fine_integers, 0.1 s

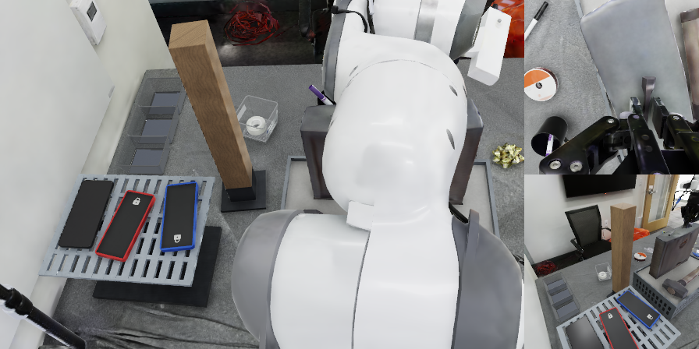R 607 -91 364, 1 1 -100, -96 28 0, 16. Camera -10 4 1066, 55 21 -81, 13 -98 -16
60655,-9056,36418,-18759,25081,60,1580

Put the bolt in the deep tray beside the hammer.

60619,-9143,38965,-18816,25187,118,0
